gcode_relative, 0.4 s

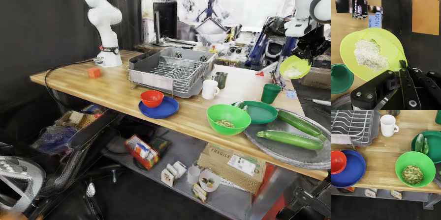R 499 -365 211, -16 -48 -86, -75 -50 43, 4. Camera 177 530 404, 73 -40 -55, -47 -88 2

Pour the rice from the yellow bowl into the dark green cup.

G91 G1 X1.8 Y6.4 Z-3.4 A-2.6 B0.3 C0.0 S0.0
